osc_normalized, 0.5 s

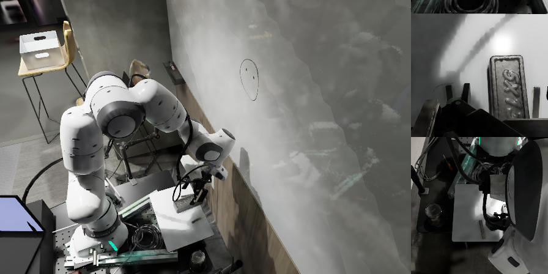R 342 23 123, -56 -5 -83, -6 100 -2, 89. Camera 153 -658 1107, 28 69 -67, 93 -38 0

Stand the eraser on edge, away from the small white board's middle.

[0.001, -0.001, -0.039, 0.003, 0.017, 0.000, -0.99]
